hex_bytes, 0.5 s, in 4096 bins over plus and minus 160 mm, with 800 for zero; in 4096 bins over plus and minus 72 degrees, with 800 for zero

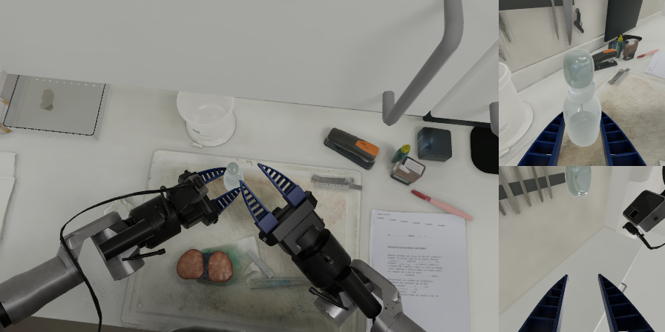R 9 722 208, -63 -39 67, -73 -1 -69, 40. L -37 896 252, 80 27 53, 56 -1 -83, 41. Camera 986, 0 95 30, 100 0 0

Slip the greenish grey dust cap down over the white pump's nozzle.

8008008008008008009626A17FD85E800800800B43
